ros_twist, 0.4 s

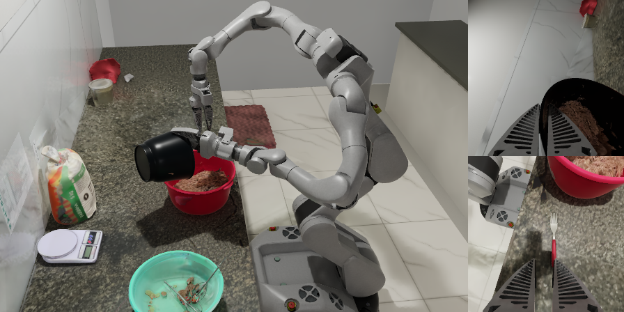R 468 -321 148, -4 14 -99, 96 27 0, 33. L 589 42 356, 88 -47 10, 1 -19 -98, 14. Camera 536 1569 1289, -9 -82 -56, -99 11 0

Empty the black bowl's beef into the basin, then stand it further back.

right_twist: {linear: {x: 0.000, y: 0.000, z: 0.000}, angular: {x: 0.00, y: 0.00, z: 0.00}}
right_gripper: {position: 0.034}
left_twist: {linear: {x: -0.058, y: -0.030, z: -0.004}, angular: {x: 0.16, y: -0.31, z: -0.10}}
left_gripper: {position: 0.000}
